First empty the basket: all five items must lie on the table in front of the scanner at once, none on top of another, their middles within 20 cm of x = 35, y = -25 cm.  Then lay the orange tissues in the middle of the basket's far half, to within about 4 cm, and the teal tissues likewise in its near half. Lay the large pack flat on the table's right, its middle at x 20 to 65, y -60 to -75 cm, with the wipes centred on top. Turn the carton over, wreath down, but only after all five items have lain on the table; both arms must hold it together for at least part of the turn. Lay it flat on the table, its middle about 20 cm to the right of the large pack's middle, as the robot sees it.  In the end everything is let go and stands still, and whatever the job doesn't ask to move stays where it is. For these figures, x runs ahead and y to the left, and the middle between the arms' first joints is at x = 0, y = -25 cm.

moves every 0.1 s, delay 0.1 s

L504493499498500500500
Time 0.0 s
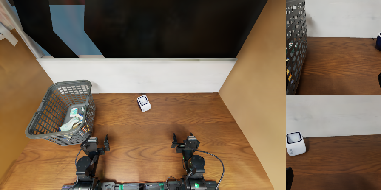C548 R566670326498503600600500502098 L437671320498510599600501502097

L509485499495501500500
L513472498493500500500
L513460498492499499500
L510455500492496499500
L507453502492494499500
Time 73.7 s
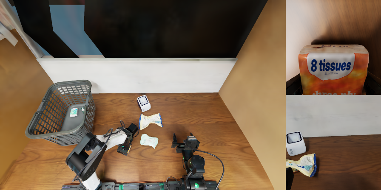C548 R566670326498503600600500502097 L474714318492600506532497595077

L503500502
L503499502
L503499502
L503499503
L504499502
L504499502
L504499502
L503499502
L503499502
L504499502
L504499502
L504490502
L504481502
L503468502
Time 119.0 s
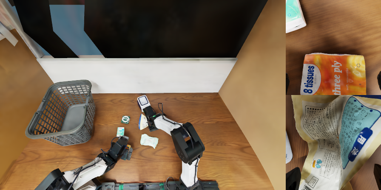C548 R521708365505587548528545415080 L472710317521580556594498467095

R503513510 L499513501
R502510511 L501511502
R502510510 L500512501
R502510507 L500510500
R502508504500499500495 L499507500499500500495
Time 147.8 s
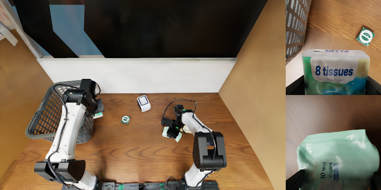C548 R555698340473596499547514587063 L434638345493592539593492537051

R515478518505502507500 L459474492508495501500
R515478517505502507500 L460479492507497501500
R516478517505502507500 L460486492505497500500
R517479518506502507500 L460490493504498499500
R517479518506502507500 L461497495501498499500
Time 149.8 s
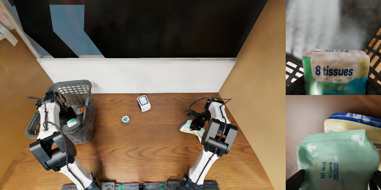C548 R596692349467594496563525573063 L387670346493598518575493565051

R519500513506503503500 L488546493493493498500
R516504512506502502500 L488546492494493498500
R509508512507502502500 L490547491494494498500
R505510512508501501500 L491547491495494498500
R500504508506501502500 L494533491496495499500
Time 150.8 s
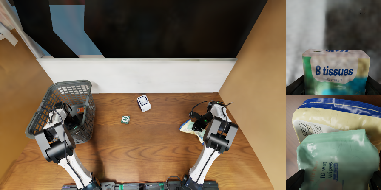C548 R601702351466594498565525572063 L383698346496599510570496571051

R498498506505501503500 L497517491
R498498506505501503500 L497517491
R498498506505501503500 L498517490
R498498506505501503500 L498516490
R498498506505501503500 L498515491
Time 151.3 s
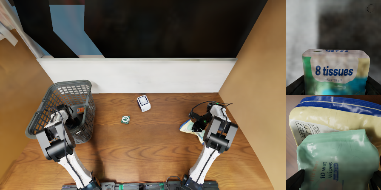C548 R602703351467594498565525572063 L383703346496599510570496571051

R498498505504501503500 L497515491
R498498505504501503500 L498514491
R498498506504501503533 L498511491498498500527
R498498506504501503533 L498508491498498500527
R498497505504501503517 L498506491498498500515
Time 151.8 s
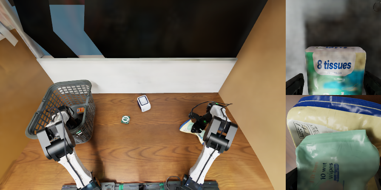C548 R602704351466594498565525572094 L383705346496599510570496572077

R498496506505501503500 L498506491
R498495506505501503500 L498506491
R498494505504501503500 L498506491
R498494504504500503500 L498505493
R498495504503500502500 L498503496
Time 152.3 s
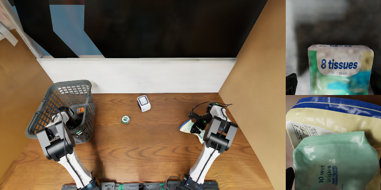C548 R601704352465594500565525572095 L383707344496600508569497572078

R499495503
R500496502
R501496502
R501496502
R501497502
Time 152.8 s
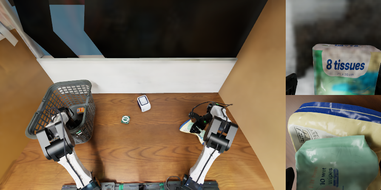C548 R601704352463593501565525572095 L382707344496600508569497573078

R502497502
R502497501
R501497501
R501497501
R501497501
R501497501
R501497501
R501497501
R501497501
R501498501
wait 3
R503494500 L501491499
R504488500 L501482499
R508481499 L502468499
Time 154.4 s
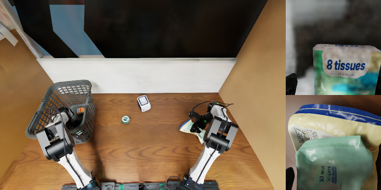C548 R602702353464593502565523572095 L383707343497600506569498573078

R510477498 L500454502503500502500
R509473498500502500500 L497442510507501504500
R507473498499505501500 L497435513509502505500
R499476498497510502500 L499434514510503505500
R493479499496515503500 L502437514510504505500
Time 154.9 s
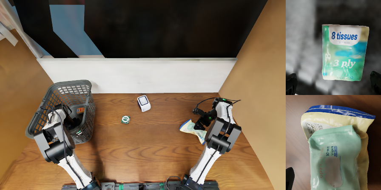C548 R605690353464593503568524570095 L384693342497600505568498573078

R487484500495519505500 L505439513511505504500
R483487501494521506500 L508439513512507504500
R480490502494521507500 L511438512513508504500
R477492501493522508500 L512437511513509504500
R474494500492521509500 L515437511514509504500
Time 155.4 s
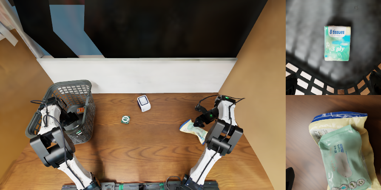C548 R602684352463592508582528550095 L384676343494599513570495571078

R471497498490521510500 L517438511514510504500
R471501497489521510500 L520439510514510504500
R471502497488521511500 L521439510515511504500
R471502497488520511500 L524440509515511505500
R472501498488520511500 L526440508515511505500
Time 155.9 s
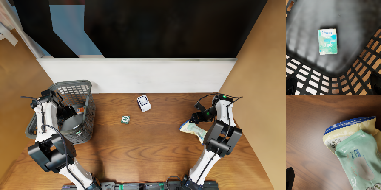C548 R595681352458590510589538526095 L388659345491596525576490565078

R471502497487520511500 L531442507514512505505
R471502496487520512500 L533444507514512505505
R471502496487520512500 L538449507513512505500
R471501496487520512500 L542454507513513506500
R471501497486519512500 L547461506511513506500
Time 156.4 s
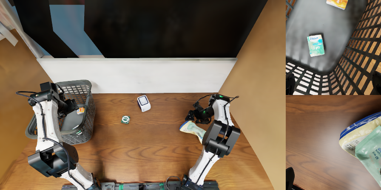C548 R587680352453587511588548500095 L398644348489592538583488554082

R471501498486519512500 L548466506510512507500
R472502498486518512500 L547473506509511507506
R472502497485518512500 L545480505508509507506
R472500497485518512500 L544486503507508507505
R472500497485518512500 L543488502506508507500
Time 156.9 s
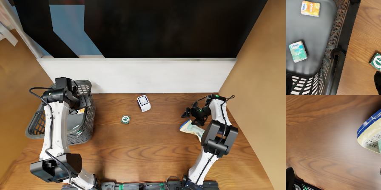C548 R580679352447584511580554475095 L417637353489587549592490538089

R472500496484518512500 L542490501506507506500
R473500496484518512500 L542492502507507506500
R473500497484517513500 L541497501507507506500
R474500497484517513500 L540500501506508506500
R474499497483516513500 L536506500506507505500
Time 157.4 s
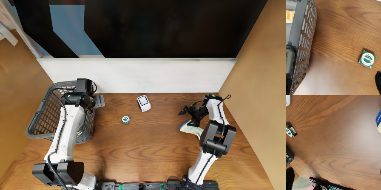C548 R572677352440579511566557451095 L435639356489583555597495526090

R474499497483516513500 L533511501506507504500
R474498497483516513500 L529518499505507503500
R474499497482516513500 L526521498504507503500
R474498497482516513500 L524524497504507502500
R475498497482515513500 L523525498504508501500
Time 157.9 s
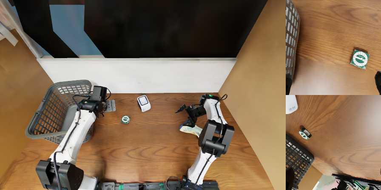C548 R565675353433574510549553431095 L446652359492580560599498516090

R475497497482515513500 L521526498504508501500
R476497498482515513500 L520526498504508501500
R476497498482514513500 L521527497504509501500
R476497498482514513500 L521527497504510501500
R476497498481514513500 L521527497504510501500
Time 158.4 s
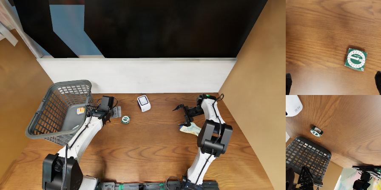C548 R558672353427567510529544415095 L452668361496577563600497509090

R476497498481514513500 L521527497504511501500
R477496499481514513500 L522529498503511501500
R478496499481513513500 L523533498502511501500
R478496499481513513500 L523537498501511500500
R478497499481513513500 L523541497500512501500
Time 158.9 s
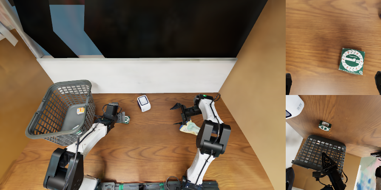C548 R551668354421561511509530405095 L457681362501572569600498501090

R482499497485509511500 L518527496499510501500
R484499497485509510500 L518524496499509501500
R485499497486508510500 L519519499501509500500
R484499497486507510500 L519523499501509500500
R486501496488505508500 L516518496499508500500
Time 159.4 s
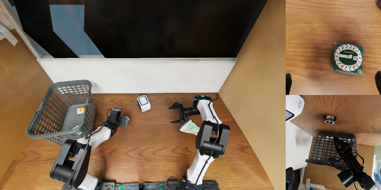C548 R547666355417555513496517402095 L461693362505571570600498495090

R488502496489504507500 L515514496499507500500
R489502496490504507500 L515510498501507500500
R489502496491504506500 L515511498501507500500
R489503496492503506500 L514512496500507501500
R489503496491502506500 L514510497500507501500
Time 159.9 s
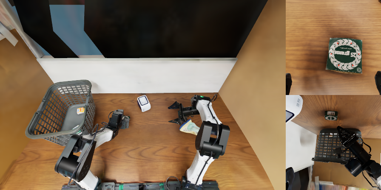C548 R546664356416552514490510401095 L462698362507571570600498492090

R489504496492502506500 L514508498500507500500
R490504496492502505500 L513508498500506500500
R490504496492502505500 L513508497500506500500
R491504495493501505500 L512506497500506500500
R492505495494501504500 L512503497499506500500
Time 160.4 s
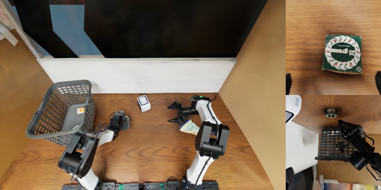C548 R544663356415551514487506401095 L463702362509570571599498490090

R492506495495500504500 L511500497499505500500
R492506495495500503500 L511499498500505500500
R492505495496500503500 L511499498500505500500
R494504497497500502500 L511499498500505500500
R497502498 L509499498500504500500
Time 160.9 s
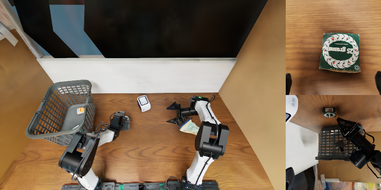C548 R543665355414549513486502401095 L465702362511570570599498487090

L505499499
L502499500
hold
hold
hold
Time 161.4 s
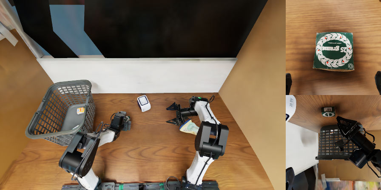C548 R542665355414549513486501401095 L466702362512571570599498485090

L501503506
L502507511500501500500
L503514519
L505512526
L504506522
L502504520
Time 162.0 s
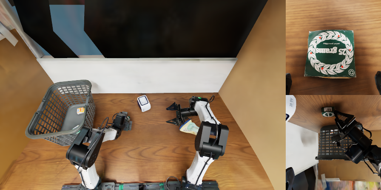C548 R542665355414549513486501401095 L468709365513573568599498483090

L501503520503500499500
L500504521503499499500
L499503518
L497501517
L497499517503498499500
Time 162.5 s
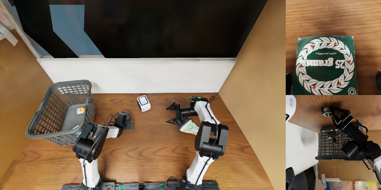C548 R542665355414549513486501401095 L469713369514572568598498482090

L497499517503498499500
L496499515
L496499515
L495499515
L495498514503498500495
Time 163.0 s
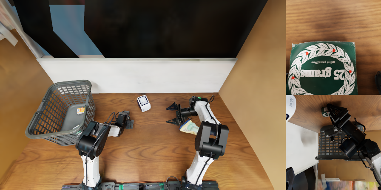C548 R542665355414549513486501401095 L470715372514572568598498482090

L494497511502498500495
L494497509502498500490
L494497509502498500490
L493497509501498500490
L493498508501498500490
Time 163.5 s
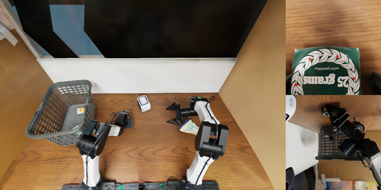C548 R542665355414549513486501401095 L470715373514571569598498482074

L494498507501498500490
L497499504501499500490
L499498502501500500490
L499499501501500500490
L500499501500500500495
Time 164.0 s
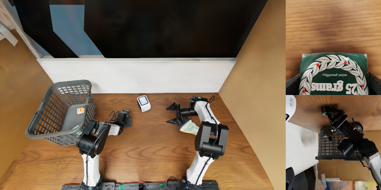C548 R542665355414549513486501401095 L469715374513571569598498483063

L500499501500500500495
L500498501500500500495
L500499501500500500505
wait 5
L500492499
L500483499
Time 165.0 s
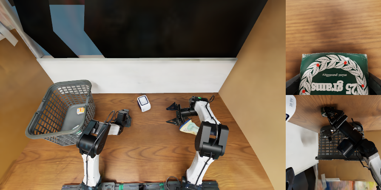C548 R542665355414549513486501401095 L469715374513572569599498483062

L505470499501500496500
L511458498502500493500
L523451499504500486500
L533449498504499480500
L540456493502499476500
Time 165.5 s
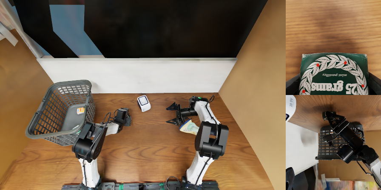C548 R542665355414549513486501401095 L470706373517572567598492484062

L546461489500500475500
L548464487499500474500
L548464487499500473500
L547463487499500472500
L547462486499500472500
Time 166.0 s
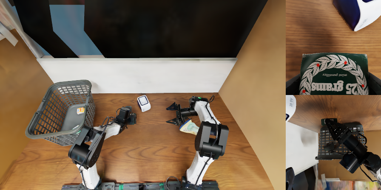C548 R542665355414549513486501401095 L485697370536566566592465486062

L548463484498500472500
L547465483497501472500
L546468481496501473500
L544469480495501473500
L544469479494501473500
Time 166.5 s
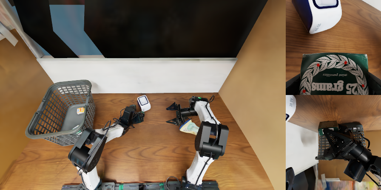C548 R542665355414549513486501401095 L502688367554553566577438487062

L543470478494501473500
L542470478493501474500
L542473477493502475500
L529481481493501482500
L526484483493501483500
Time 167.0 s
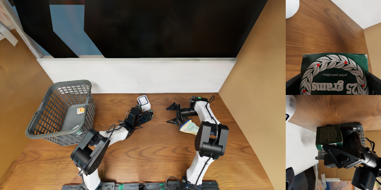C548 R542665355414549513486501401095 L517678363568537564555418489062

L525485484494501484500
L526485484495502484500
L520493486495502489500
L517497488495502491500
L516498489495502491500
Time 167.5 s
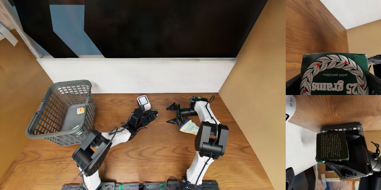C548 R542665355414549513486501401095 L523673361573527563542409491062

L517496488496502491500
L516496489496502492500
L515497489497502493500
L514497490497502494500
L514496491498502494500
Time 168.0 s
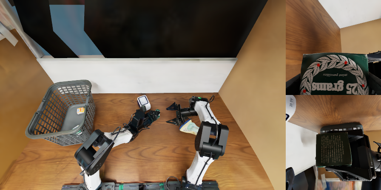C548 R542665355414549513486501401095 L527672359575523562534406494062

L514495491498501494500
L511496493498501495500
L509496494499501496500
L507496495500501497500
L507496495
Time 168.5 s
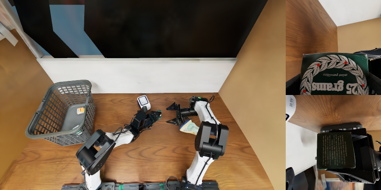C548 R542665355414549513486501401095 L529671358576521561530405495062

L507497495
L507497495
L505498496
L503499498
hold
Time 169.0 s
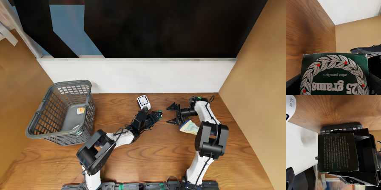C548 R542665355414549513486501401095 L531671357577520560529404495062

hold
R492504502
R483508503
R485506500
R485505499495501502500
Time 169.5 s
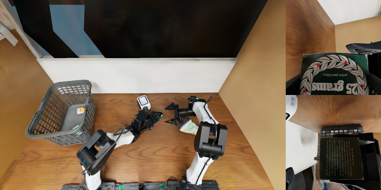C548 R538667355414549513488504401095 L531671357577520560528404495062

R487505501496502502500
R486505502497502502500
R488502499496501502500
R491500499496501502500
R493500501497502502500
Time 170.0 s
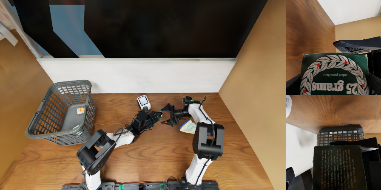C548 R534670356414549512487503401095 L531671357577520560528404495062

R492501501498501501500
R491501500497501501500
R492500500497501501500
R493501500498501501500
R496500499498501501495
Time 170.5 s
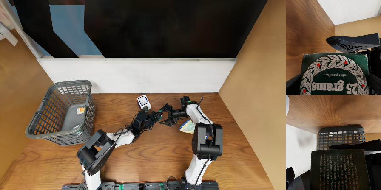C548 R531671357414549512487503401095 L531671357577519560528404495062

R498499499498501501495
R500498500498501501490
R500498500499501501490
R500498500499501501490
R500498500499501501490
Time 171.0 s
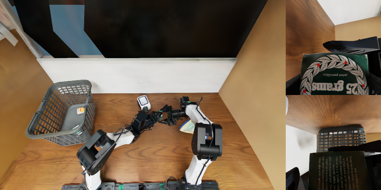C548 R530671356414549512487502401080 L531671357577519560528404495062

R500498500499501501490
R500498500500501501490
R500499500500500501490
R500499500500500501490
R500499501500500500490
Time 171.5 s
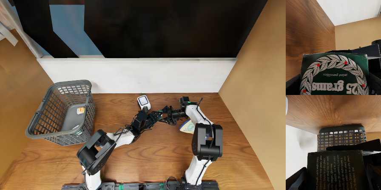C548 R530671356414549513486501401062 L531670357577519561528404494062

R500500501500500500490
R500500501500500500495
R500500501500500500495
R500500501497500494495 L500500499497501494500
R500500500495501489505 L500500498494501489500
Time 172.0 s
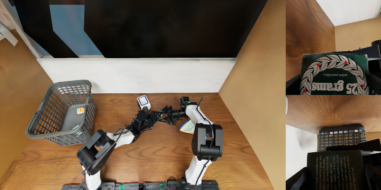C548 R530671356414549513486501401062 L531670357577519561528404495062

R501500501493501484500 L499501498491502484500
R499502500491501482500 L498502496490503482500
R498502501490502481500 L498502495489503482500
R498504500489502482500 L498504495488504482500
R498505500489503482500 L498505495487504482500
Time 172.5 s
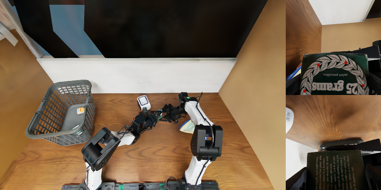C548 R532669356428569509485498401062 L532669358580504560504400501062

R498507501488503482500 L498507495487505482500
R497509501487503482500 L497509495486504483500
R496511501487503483500 L497511496486504483500
R496511502490502489500 L497510496489504489500
R496510502493502495500 L497510496492504495500
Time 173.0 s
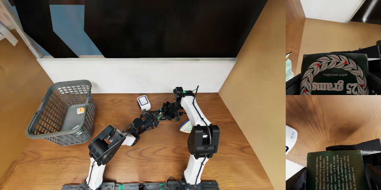C548 R532669356448585503482492402062 L532668357580490559479403511062

R495508502495501499500 L497509496494503499500
R495507502496500499500 L497507497496502499500
R494507503497500500500 L497507497496501500500
R494507503 L496507497497501500500
R495506502 L497506497
